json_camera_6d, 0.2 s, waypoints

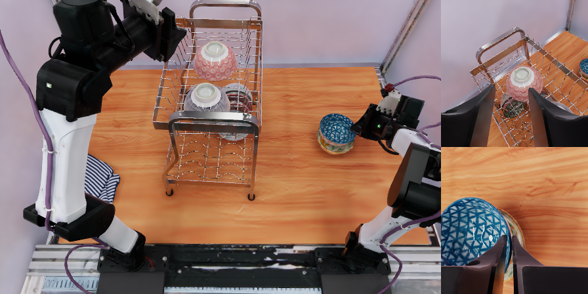R 433 -63 1033, -20 -34 92, 94 18 27, 4. L -90 -234 616, 59 -64 50, 78 61 -14, 42. Camera 962, -3 -51 -86
{"right": {"position": [0.433, -0.063, 1.033], "rotation": [0.260, -0.923, -0.283, 0.944, 0.182, 0.275], "gripper": 0.004}, "left": {"position": [-0.090, -0.234, 0.616], "rotation": [0.211, -0.473, -0.855, 0.781, 0.608, -0.144], "gripper": 0.042}}

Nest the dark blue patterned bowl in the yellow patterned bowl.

{"right": {"position": [0.431, -0.049, 1.039], "rotation": [0.277, -0.927, -0.253, 0.936, 0.200, 0.291], "gripper": 0.000}, "left": {"position": [-0.090, -0.234, 0.616], "rotation": [0.211, -0.473, -0.855, 0.780, 0.609, -0.145], "gripper": 0.042}}
